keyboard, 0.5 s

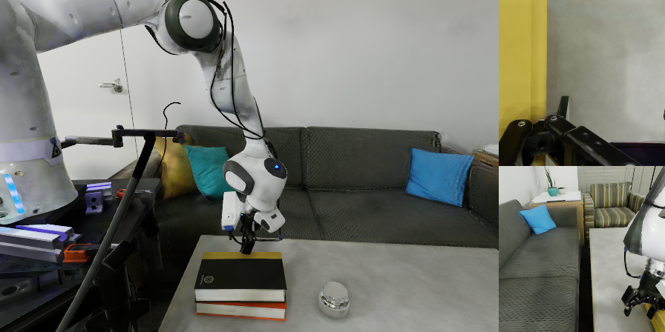R -25 546 797, -29 90 32, 0 -34 94, 89. Camera 617, 0 32 95, 100 0 0

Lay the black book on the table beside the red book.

> d1 r9 s13
